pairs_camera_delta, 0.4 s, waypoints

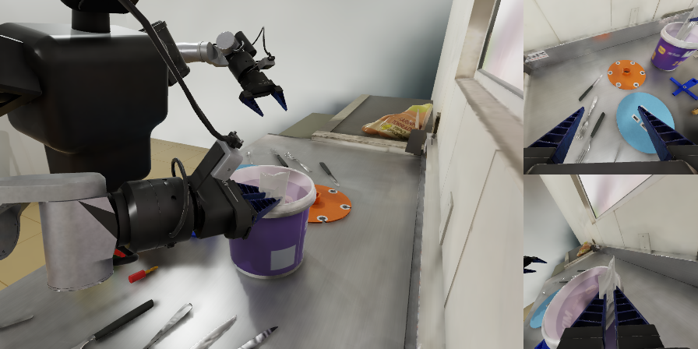R 22 36 509, 82 -14 55, 50 63 -59, 13. L 40 -208 999, 54 78 -31, -75 29 -59, 103. Camera 424, 0 -91 -41

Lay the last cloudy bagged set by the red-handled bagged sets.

R: position x=-13 y=-81 z=-23 rotation rx=-2.0 ry=+1.0 rz=-1.5 grip=-13
